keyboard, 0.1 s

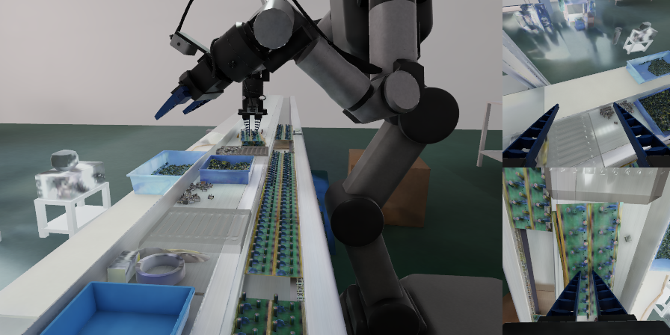R 4 253 1601, 0 100 0, -100 0 -2, 21. L -160 83 798, -75 59 29, 36 0 93, 101. Camera 311, 0 24 97, 100 0 0

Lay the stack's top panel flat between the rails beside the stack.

R> x3
